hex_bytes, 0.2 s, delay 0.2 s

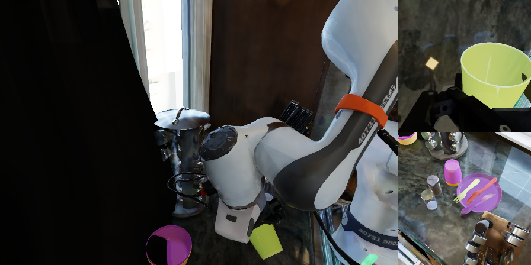R 170 443 360, 40 89 23, 88 -44 18, 70. Camera 532, 1 40 92, 100 -1 0

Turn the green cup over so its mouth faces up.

8FC7A5883882AD0A4FA2C
